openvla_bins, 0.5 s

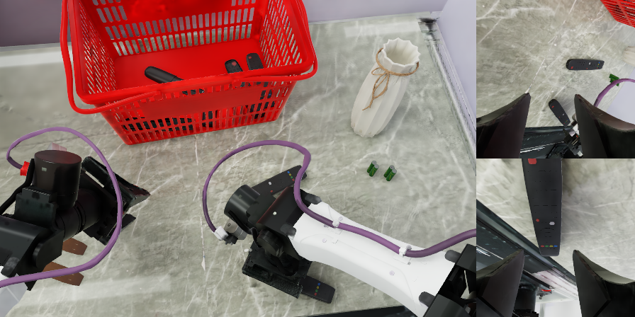R 108 206 793, 4 47 88, 42 -81 41, 56. L -178 77 743, 24 -19 95, 58 -76 -30, 54. Camera 870, 0 -44 -90

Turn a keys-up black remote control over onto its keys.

128 128 129 128 127 128 155 128 128 128 128 128 128 149
